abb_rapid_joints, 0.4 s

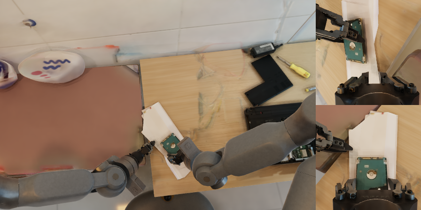R joints -140 -59 70 130 122 3 49, 327 -50 23, 36 23 -91, 55 -83 1, 68. L joints 156 38 -80 -129 26 33 20, 354 40 26, 46 -46 -76, -36 69 -63, 21. Camera 186 36 1085, 29 -3 -96, -12 -99 0
T_ROB_R: MoveAbsJ [-140.3,-59.4,70.3,130.0,121.5,2.5,48.7], vmax, fine, tool0;
T_ROB_R: g_MoveTo 68.0;
T_ROB_L: MoveAbsJ [156.3,37.6,-79.8,-128.5,26.3,33.0,19.6], vmax, fine, tool0;
T_ROB_L: g_MoveTo 21.4;

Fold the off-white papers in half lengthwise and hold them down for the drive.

T_ROB_R: MoveAbsJ [-141.3,-59.8,69.9,129.1,120.8,3.0,48.4], vmax, fine, tool0;
T_ROB_R: g_MoveTo 33.0;
T_ROB_L: MoveAbsJ [154.3,31.1,-76.0,-131.4,30.0,30.4,18.8], vmax, fine, tool0;
T_ROB_L: g_MoveTo 25.9;
